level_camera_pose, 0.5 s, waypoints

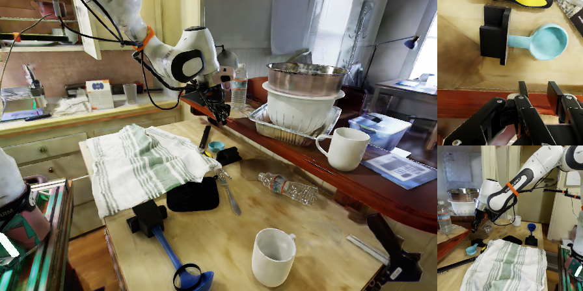R 24 325 832, 27 93 24, -63 -2 78, 30. Camera 489, 2 46 89, 100 -4 0
R506581458527593524437498578030

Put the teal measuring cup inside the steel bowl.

R501599443524596516443501582031
